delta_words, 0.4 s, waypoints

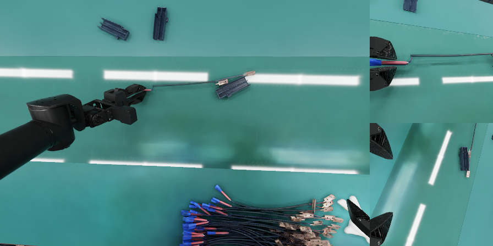R 434 504 -152, -21 82 53, 94 1 35, 92. L -208 701 173, 47 75 47, -3 55 -84, 10. Camera 725, -6 100 6, 100 6 0

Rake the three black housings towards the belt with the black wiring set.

L left 9 down 3 near 13 cw 8 close 10
